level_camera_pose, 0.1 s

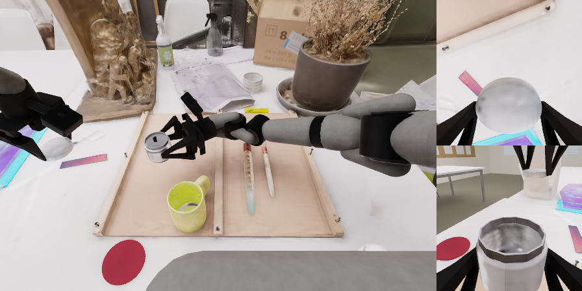R -139 370 357, -87 1 -49, -49 0 87, 59. L -341 313 307, 0 100 0, -35 0 -94, 60. Base. Camera 503, -1 72 69, 100 1 0
R465592339413501451451500587059 L415578327500600500465500406060 B500500500

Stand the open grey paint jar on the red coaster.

R464592337412503452452500588056 L409578324500600500467500405057
